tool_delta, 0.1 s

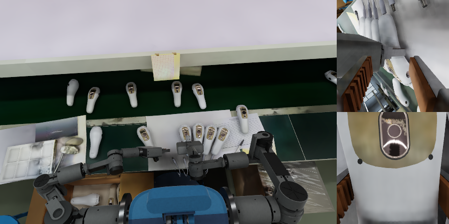R 89 1096 352, -4 85 53, 100 0 7, 52. L -35 1025 286, 83 53 20, -56 77 29, 30. Camera 1124, -2 89 46, 100 2 0

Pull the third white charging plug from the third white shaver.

R506500490500500500459
